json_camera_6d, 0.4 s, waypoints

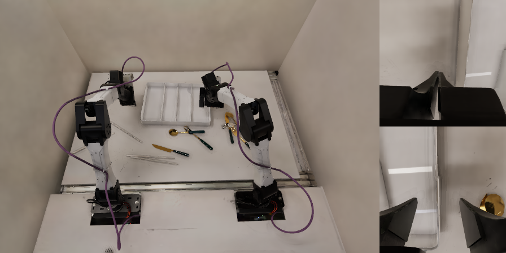R 111 -112 1126, 0 -1 100, 100 3 0, 71. L -300 -122 1128, 18 -1 98, 98 -8 -18, 0. Camera 954, 1 -52 -86
{"right": {"position": [0.111, -0.112, 1.126], "rotation": [0.029, -1.000, -0.007, 1.000, 0.029, -0.004], "gripper": 0.071}, "left": {"position": [-0.300, -0.122, 1.128], "rotation": [-0.082, -0.997, 0.005, 0.980, -0.082, -0.180], "gripper": 0.000}}

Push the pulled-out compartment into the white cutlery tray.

{"right": {"position": [0.110, -0.107, 1.134], "rotation": [0.032, -0.999, 0.002, 0.999, 0.032, -0.002], "gripper": 0.000}, "left": {"position": [-0.300, -0.122, 1.128], "rotation": [-0.082, -0.997, 0.005, 0.980, -0.082, -0.181], "gripper": 0.000}}
